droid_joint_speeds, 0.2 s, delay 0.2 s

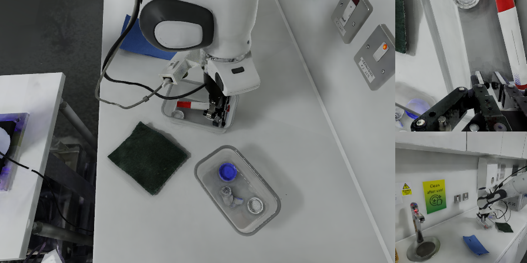R joints 19 30 -22 -98 4 127 27, 670 -38 23, 0 -15 -99, 51 85 -13, 18. Camera 598 -340 555, 3 45 -89, 100 -7 0

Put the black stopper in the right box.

[0.01, 0.01, 0.00, 0.02, -0.02, -0.02, -0.02, 0.78]
